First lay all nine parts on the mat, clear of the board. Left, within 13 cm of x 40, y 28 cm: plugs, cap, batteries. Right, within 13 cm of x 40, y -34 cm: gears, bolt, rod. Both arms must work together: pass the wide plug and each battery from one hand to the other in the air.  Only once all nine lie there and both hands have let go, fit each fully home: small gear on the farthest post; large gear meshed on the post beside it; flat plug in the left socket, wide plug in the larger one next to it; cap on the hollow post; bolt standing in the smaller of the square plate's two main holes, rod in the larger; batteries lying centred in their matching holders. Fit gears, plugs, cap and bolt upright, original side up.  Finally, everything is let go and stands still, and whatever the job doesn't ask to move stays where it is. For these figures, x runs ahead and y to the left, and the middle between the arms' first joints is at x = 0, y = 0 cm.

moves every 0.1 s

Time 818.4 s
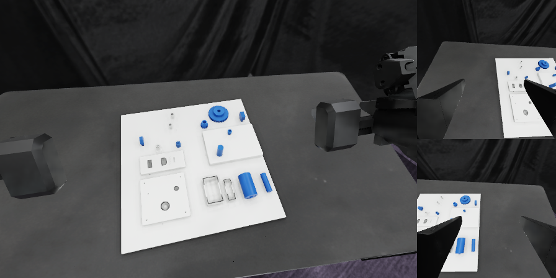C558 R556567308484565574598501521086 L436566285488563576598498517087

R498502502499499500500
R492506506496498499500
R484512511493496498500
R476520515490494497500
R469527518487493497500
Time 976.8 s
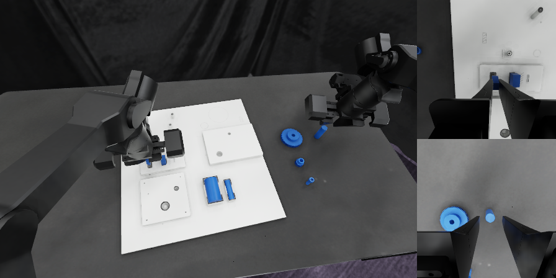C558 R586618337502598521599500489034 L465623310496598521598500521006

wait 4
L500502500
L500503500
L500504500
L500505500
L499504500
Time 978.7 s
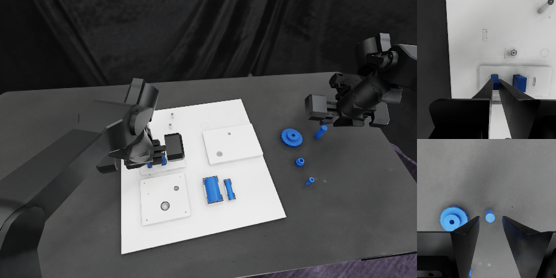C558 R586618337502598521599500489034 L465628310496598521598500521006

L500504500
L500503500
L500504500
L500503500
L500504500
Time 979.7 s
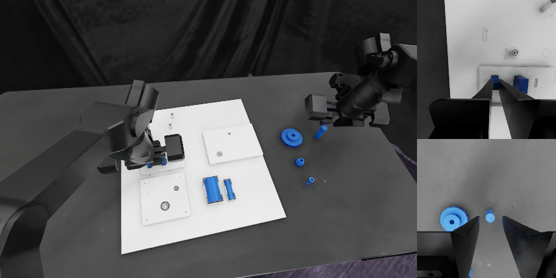C558 R586618337502598521599500489034 L465629310496598521598500521006

hold
L500500500501500500522
L500500500501500500522
L501501499500500500519
hold
hold
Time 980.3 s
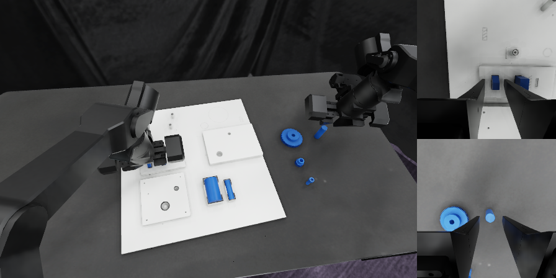C558 R586618337502598521599500489034 L465629310496598521598500521028

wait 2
L500491500
L499483500
L485473505
L470471507
L477481505
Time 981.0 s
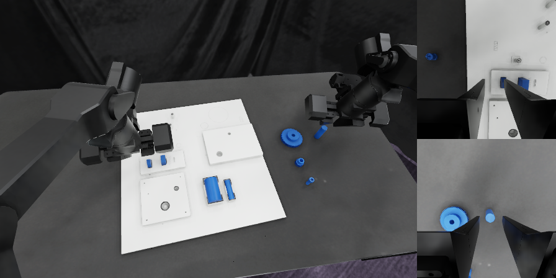C558 R586618337502598522599500489034 L458619312495598521598500521028

L493493502
hold
hold
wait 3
L482504503499501500500
L440512509
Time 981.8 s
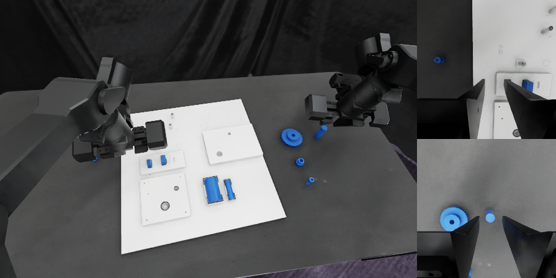C558 R586618337502598522599500489034 L456619313496598521598500521028

L405520509
L415518504500501501500
L460509500
L495501501
L503500501
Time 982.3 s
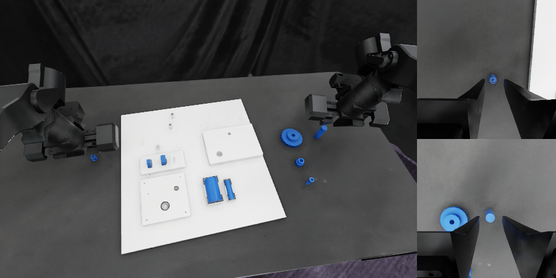C558 R586618337502598522599500489034 L427626315496598521598500519028

hold
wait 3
L500506499
L499512500
L500516500
L499512500
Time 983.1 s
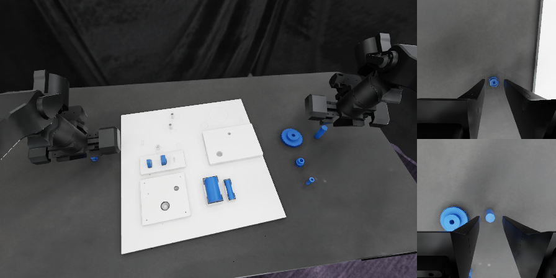C558 R586618337502598522599500489034 L427629315496598521598500519028

L500509500
L500507500
L500505500
L500502500500500500480
L500500500500499500480
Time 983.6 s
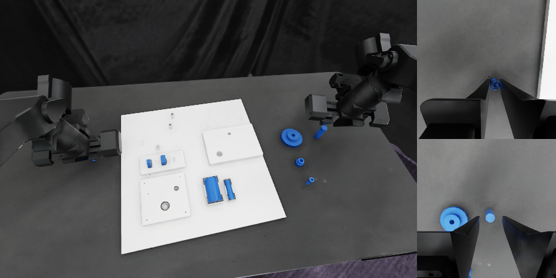C558 R586618337502598522599500489034 L427632315496598521598500519015

L500500500500500500493
hold
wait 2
L500494500
L501488500
L515479505500503500500
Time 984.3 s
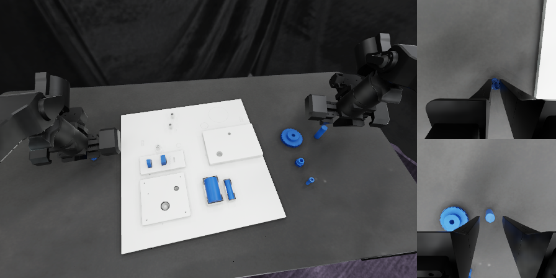C558 R586618337502598522599500489034 L428629315496598520598500519010

L529472510500507500500
L523481508500506500500
L507494503
L498502499
hold
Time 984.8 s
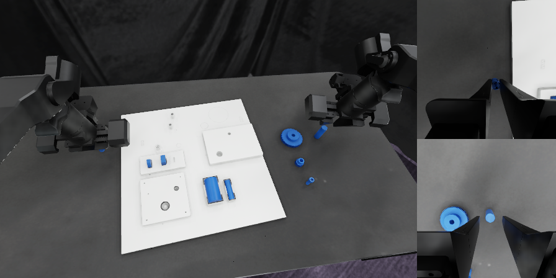C558 R586618337502598522599500489034 L434623317498598520599500513010

hold
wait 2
L521500506500505500500
L568498517501516500500
L608498520501525500500
L596499511500522500500
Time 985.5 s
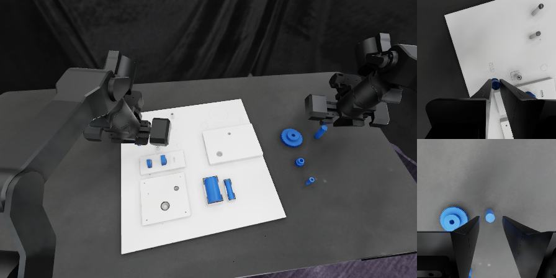C558 R586618337502598522599500489034 L463623323502598521600500490010

L547499503500510500500
L507500501
L497500501
hold
hold
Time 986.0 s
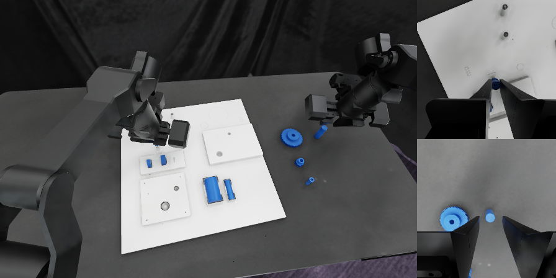C558 R586618337502598521599500489034 L469623323503598521599500485010

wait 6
L500501500
L500503500
L500503500
L500503500
L500505499
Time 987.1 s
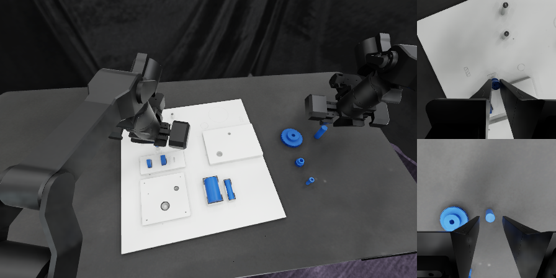C558 R586618337502598521599500489034 L469625323503598521599500485010

L500504499
L500503500
L500503500
L500503500
L500503500
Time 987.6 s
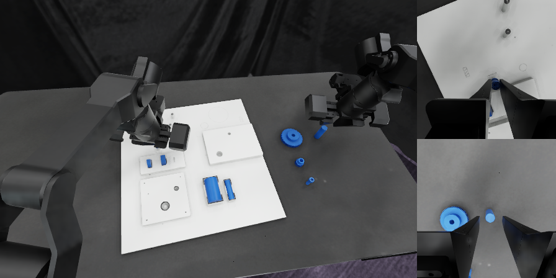C558 R586618337502598521599500489034 L469626323503598521599500485010

L500503500
L500503500
L499504499
L500503499
L500502500
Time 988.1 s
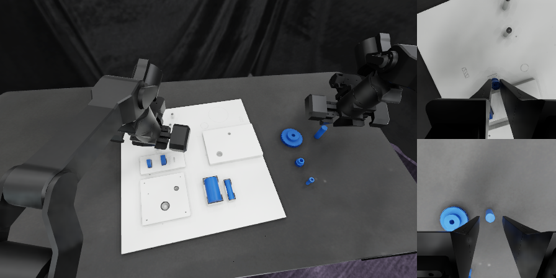C558 R586618337502598522599500489034 L469627323503598521599500485010

L500503500
L501504499
L501503500
L500503499
L500504499
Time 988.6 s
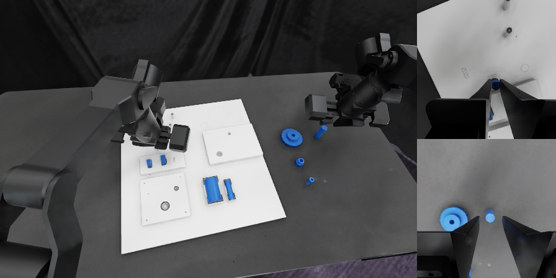C558 R586618337502598522599500489034 L469627323503598521599500485010

L499504499
L500500500
L500500500
hold
hold
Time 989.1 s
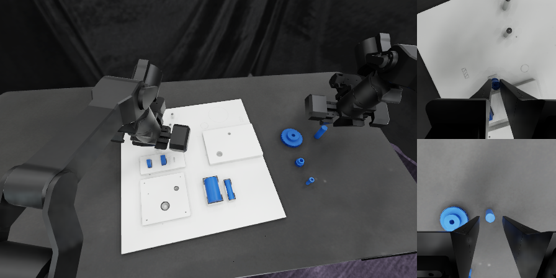C558 R586618337502598522599500489034 L469627323503598521599500485010

hold
L500502500500500500522
L500501499500500500522
L500501499500500500514
hold
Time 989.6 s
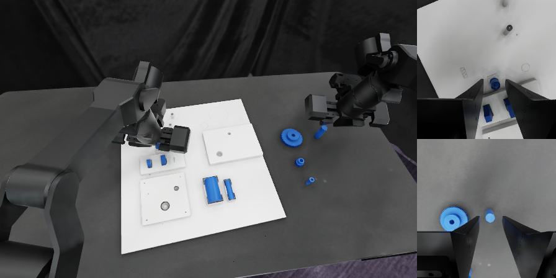C558 R586618337502598522599500489034 L469628323503598521599500485031

L500498501
hold
hold
L500490500
L499480500
L484472496502496500519
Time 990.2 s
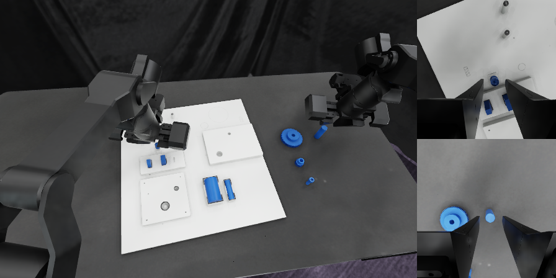C558 R586618337502598522599500489034 L469623322503598521599500486037

L468470492503493500519
L475483495502495500508
L492495498
L502501499
hold
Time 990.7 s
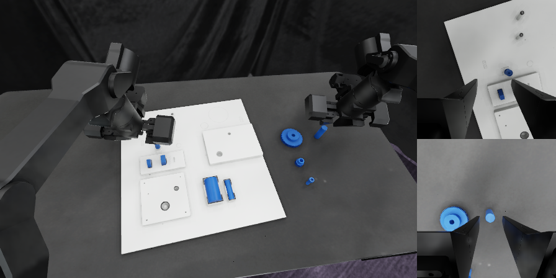C558 R586618337502598522599500489034 L461617321502597524600500492050

hold
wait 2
L496498499500499500500
L482493495502496500500
L465486489504492500500
L450481481505488500500
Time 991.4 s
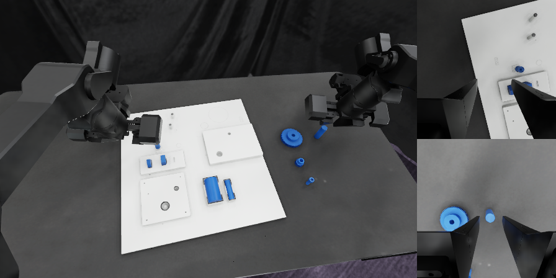C558 R586618337502598522599500489034 L452613318500596527600500499050

L442480472505486500500
L440480464506484500500
L440482458507483501500
L446485455507484501500
L455489455506486502500
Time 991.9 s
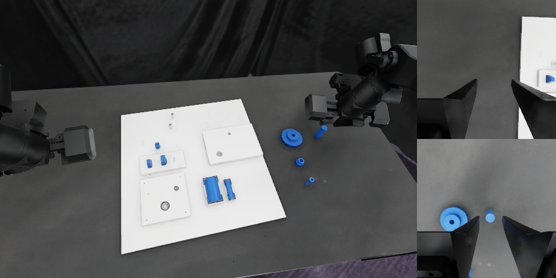C558 R586618337502598522599500489034 L423604299490593536596500526050

L463494458505487502500
L474497467504490501500
L485498479503494501500
L495499492
hold
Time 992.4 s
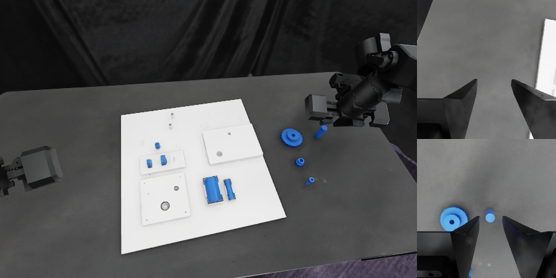C558 R586618337502598522599500489034 L414603287484590540593500538050

hold
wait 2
R500506501
R500512501
R500516500
R499512500
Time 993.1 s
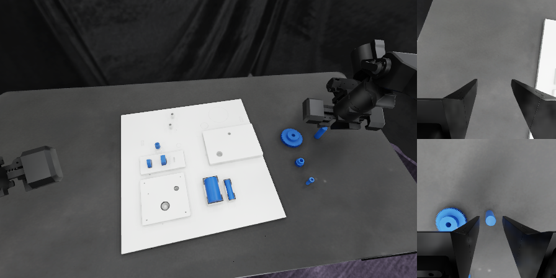C558 R586622338502598522599500489034 L414603287484590540593500538050

R500509500
R500508500
R500506500
R500505500
R500502500500500500475
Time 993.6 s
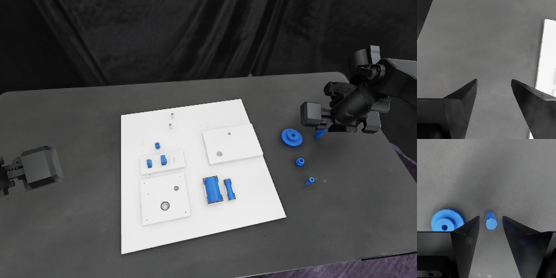C558 R586625338502598522599500489027 L414603287484590540593500538050

R500502500500500500475
R500501499499500500487
hold
hold
hold
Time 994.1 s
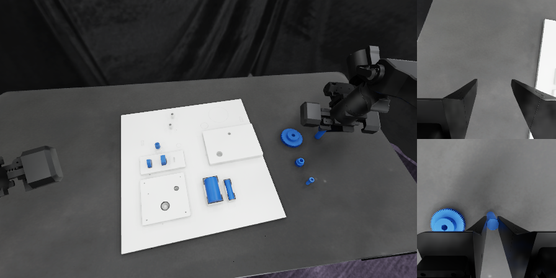C558 R586625338502598521599500489013 L414603287484590540593500538050

R500494500500500500505
R500488500
R483478500500496500500
R467471501501492500500
R474480501501493500500
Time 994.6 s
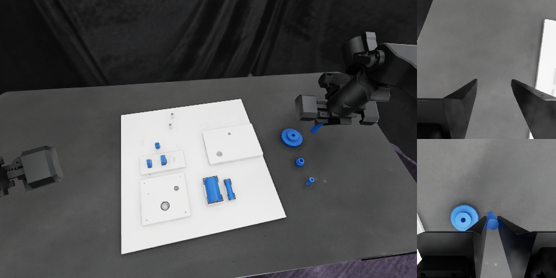C558 R580618338501598521600500494013 L414602287484590540593500538050

R492493500
R502501499
hold
hold
hold
